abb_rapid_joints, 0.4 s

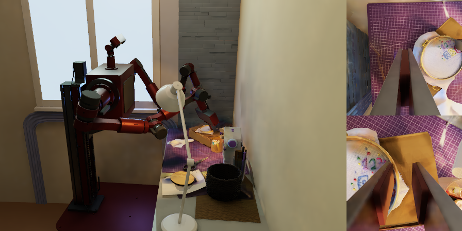R joints 160 -126 -91 -41 -9 86 -4, 573 132 99, 39 27 -88, 57 -82 0, 18. L joints -129 -112 114 -116 15 136 -19, 531 267 180, 42 -6 -91, -1 -100 7, 0. Camera 526 -1711 852, -10 93 -34, 99 11 0
T_ROB_R: MoveAbsJ [160.4,-125.8,-91.5,-40.5,-8.9,86.1,-3.9], vmax, fine, tool0;
T_ROB_R: g_MoveTo 18.0;
T_ROB_L: MoveAbsJ [-128.7,-112.1,113.9,-116.5,15.3,135.9,-18.9], vmax, fine, tool0;
T_ROB_L: g_MoveTo 0.0;

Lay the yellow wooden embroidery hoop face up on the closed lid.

T_ROB_R: MoveAbsJ [159.4,-126.1,-92.0,-51.8,-9.1,96.7,-6.0], vmax, fine, tool0;
T_ROB_R: g_MoveTo 17.9;
T_ROB_L: g_MoveTo 0.4;
